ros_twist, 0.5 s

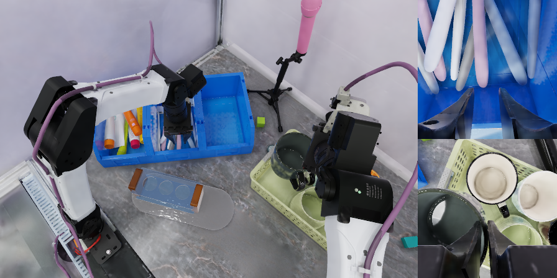R 493 11 218, 65 34 -69, 46 -89 0, 7. L 341 330 50, 7 9 -99, 75 -66 -1, 24. Camera 145 -3 767, 32 33 -89, 73 -69 0

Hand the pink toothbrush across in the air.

right_twist: {linear: {x: -0.120, y: 0.035, z: 0.008}, angular: {x: -0.01, y: 0.04, z: 0.02}}
right_gripper: {position: 0.000}
left_twist: {linear: {x: -0.001, y: 0.002, z: 0.000}, angular: {x: 0.01, y: 0.01, z: 0.00}}
left_gripper: {position: 0.024}
